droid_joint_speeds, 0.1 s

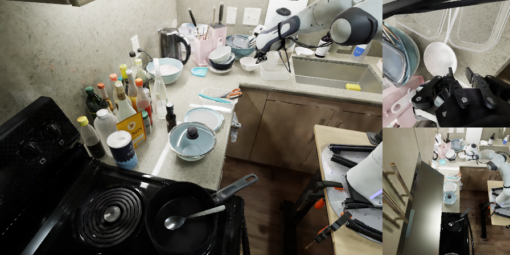R joints -41 44 -16 -87 11 156 -82, 475 -671 114, 19 -42 -89, -37 81 -46, 35. Camera 511 591 686, 21 -69 -69, -96 -29 0

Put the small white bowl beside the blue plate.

[-0.03, 0.06, 0.02, 0.05, 0.00, 0.03, -0.01, 0.59]
